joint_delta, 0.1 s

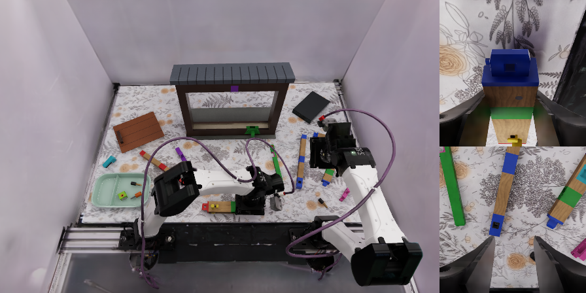R joints 2 57 52 -51 1 2, 233 -300 158, 57 0 -82, -1 -100 0, 39. L joints -74 119 87 -58 0 18, 111 -28 24, -1 1 -100, -100 1 1, 40. Camera -179 23 949, 51 2 -86, 0 -100 -2

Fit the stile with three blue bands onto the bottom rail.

R500500500500500500501 L497496500501495497460
